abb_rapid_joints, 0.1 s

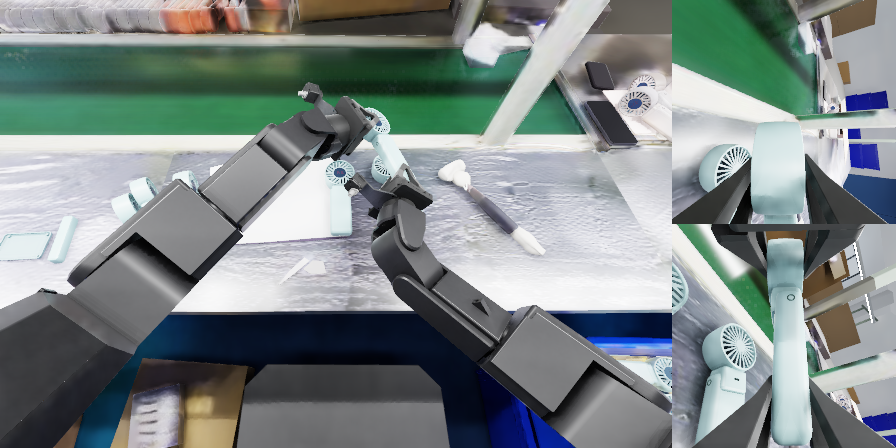R joints -13 14 48 -86 48 -24 51, 587 -99 102, 98 -16 -12, 3 -49 87, 23. L joints 37 -10 -45 74 99 24 -19, 686 -39 130, 62 -68 -39, 4 -48 88, 35. Torso joints 62. Base. Camera 217 26 549, 50 0 -87, 0 -100 0
T_ROB_R: MoveAbsJ [-13.3,13.8,48.4,-85.9,47.5,-23.8,50.6], vmax, fine, tool0;
T_ROB_R: g_MoveTo 23.2;
T_ROB_L: MoveAbsJ [37.5,-10.2,-44.9,73.5,99.3,24.0,-18.8], vmax, fine, tool0;
T_ROB_L: g_MoveTo 35.2;
Set_torso [62.2];
Set_base [0.0,0.0,0.0];

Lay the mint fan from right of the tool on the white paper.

T_ROB_R: MoveAbsJ [-13.4,13.8,48.4,-85.8,47.6,-23.8,50.6], vmax, fine, tool0;
T_ROB_R: g_MoveTo 0.0;
T_ROB_L: MoveAbsJ [37.8,-10.1,-45.2,72.6,99.2,23.6,-18.9], vmax, fine, tool0;
T_ROB_L: g_MoveTo 0.0;
Set_base [-0.1,-0.1,0.0];
